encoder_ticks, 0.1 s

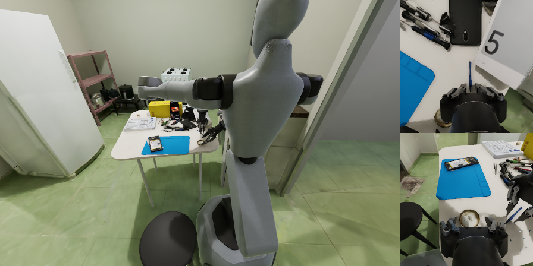R joints -155 -76 82 120 89 -7 28, 255 188 23, 16 70 -70, 98 -22 1, 76. L joints 162 38 -110 -111 -166 0 -76, 371 172 13, 0 0 -100, 46 -89 0, 23. Camera -556 333 629, 82 -13 -55, -15 -99 0
283,1184,2980,3410,3060,1965,2368,76,3894,2481,793,780,154,2051,1179,23

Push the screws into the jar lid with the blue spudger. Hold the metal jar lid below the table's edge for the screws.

278,1178,2980,3402,3060,1967,2364,75,3894,2481,794,780,154,2050,1180,22
